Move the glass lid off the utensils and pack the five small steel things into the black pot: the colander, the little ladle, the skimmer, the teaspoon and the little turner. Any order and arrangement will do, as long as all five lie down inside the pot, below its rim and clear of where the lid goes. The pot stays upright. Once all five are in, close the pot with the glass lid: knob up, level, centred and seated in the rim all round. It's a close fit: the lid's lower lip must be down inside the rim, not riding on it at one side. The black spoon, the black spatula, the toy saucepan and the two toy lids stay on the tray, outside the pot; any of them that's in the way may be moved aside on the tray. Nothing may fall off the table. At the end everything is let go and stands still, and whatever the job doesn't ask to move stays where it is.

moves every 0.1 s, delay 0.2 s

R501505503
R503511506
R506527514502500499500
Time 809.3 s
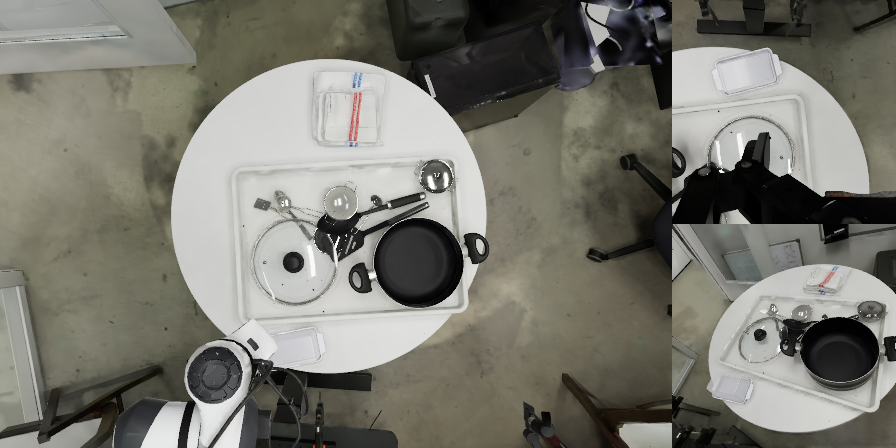C587 R453755195488597481401489507088e459664091

R510541523503500498500
R516560532504500497495
R520573538504500497495
R524582542505500496493
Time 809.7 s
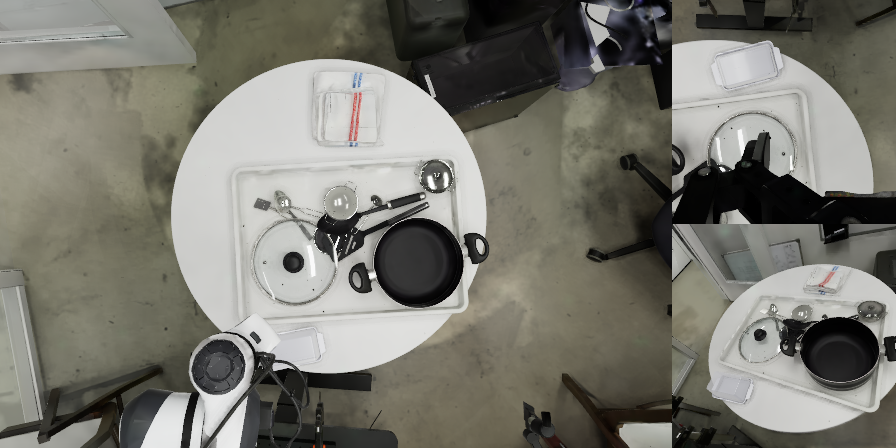C587 R453762199488598483401489507087e460664095

R525586544505500496500
R526586546505499496495
R525585546505499496500
R525584548505499496495
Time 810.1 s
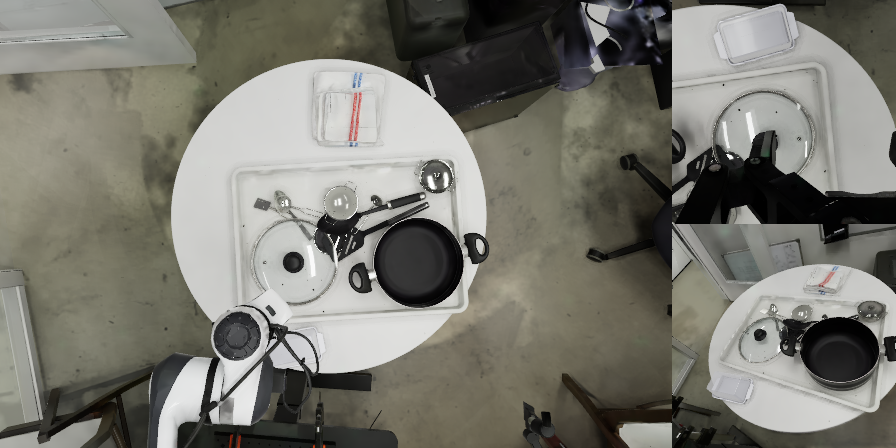C587 R459785210491599488401492509080e460666110

R525582550505499496500
R525581552505499496495
R525581553505498496500
R524576550505498496500
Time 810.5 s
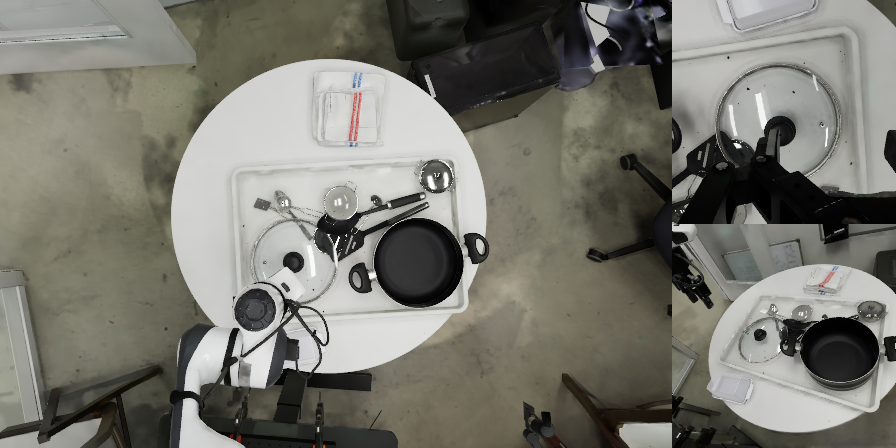C587 R464809221495600493401495510075e461674130

R522570547504498497500
R519558541504498497500
R517547536503498497500
R513533529503498498500
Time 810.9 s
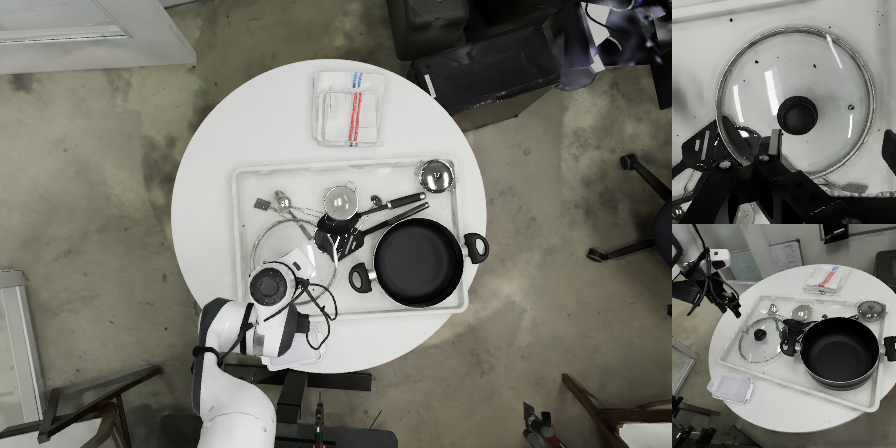C587 R470831232498600497401498510072e463686148

R510522523503498498500
R508511517
R507505513
R506501509
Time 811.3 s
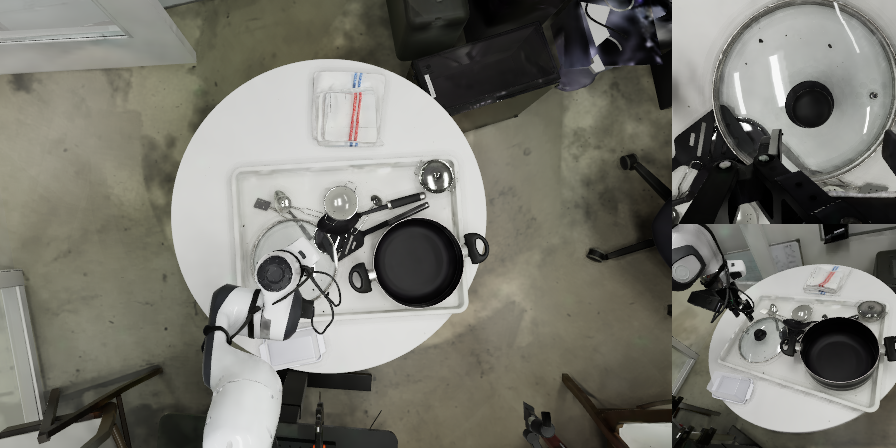C587 R472842238499600498401499510072e463695156

R506500508
R506500506
R506500506
R505500505
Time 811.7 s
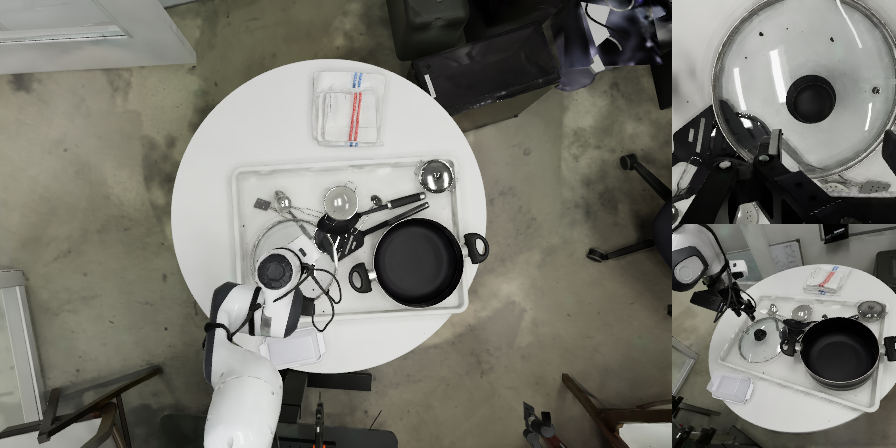C587 R472843239500600499400500510072e464696157

R503501504
R501501502
hold
hold
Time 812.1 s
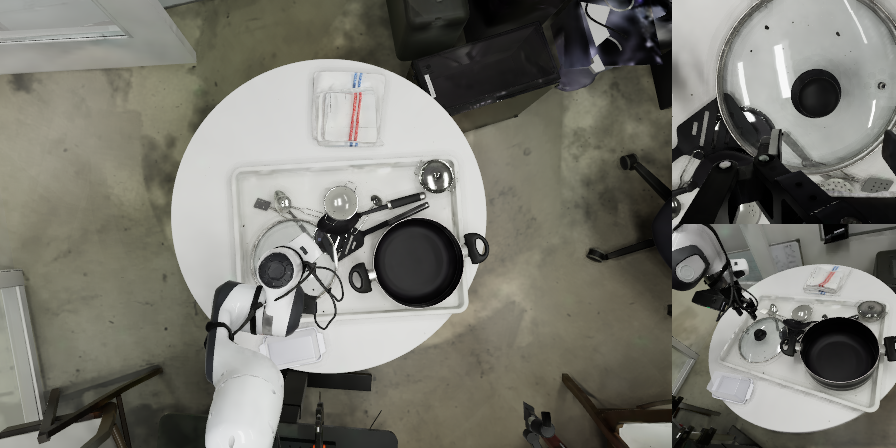C587 R474843241500600500400500508072e464696158

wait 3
R499507499
R498514499
R497533498501500499500
R496549498502500498500
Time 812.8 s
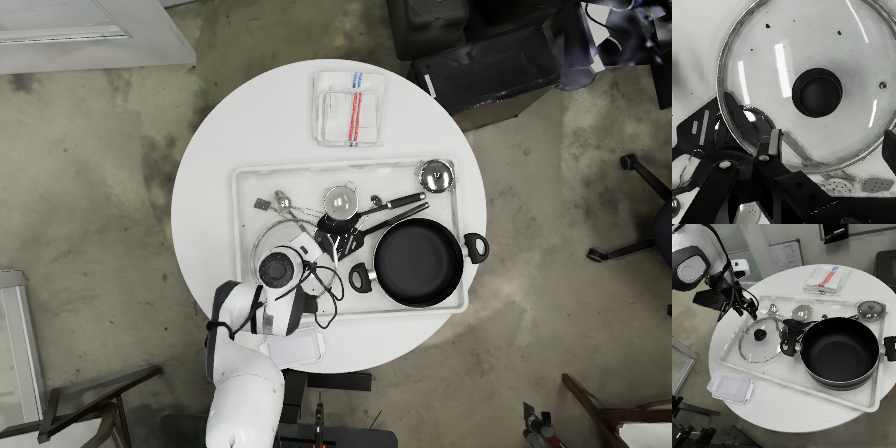C587 R474843241501600500400501508072e464697158

R495557499502501497500
R494559500502501497500
R495551503501501498500
R497543505
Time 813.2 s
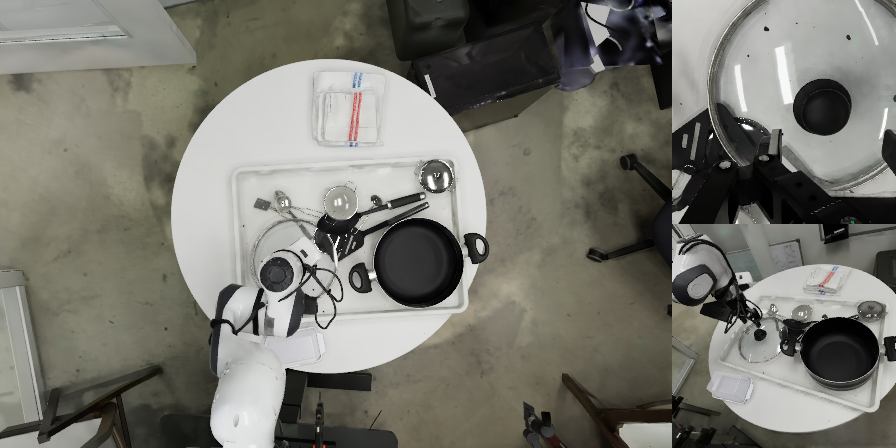C587 R474855239502600502400502507072e464704163

R500529506501503498500
R500520506501503498500
R500510505501503499500
R499504504500503499500
